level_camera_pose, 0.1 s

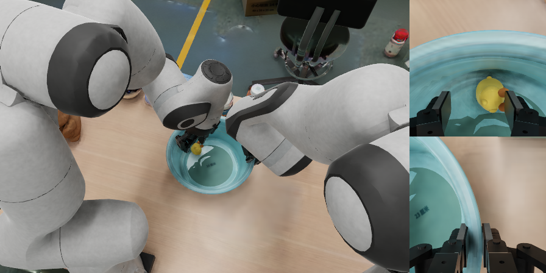R 133 875 451, -29 95 13, 93 31 -21, 12. L -31 909 518, -17 98 3, 79 12 60, 47. Camera 968, 0 86 51, 100 0 0
R533719363471595513593531479012 L492727380483598503579512560047

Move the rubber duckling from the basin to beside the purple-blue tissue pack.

R533719363471595514593531479000 L494732381484599502580512559047
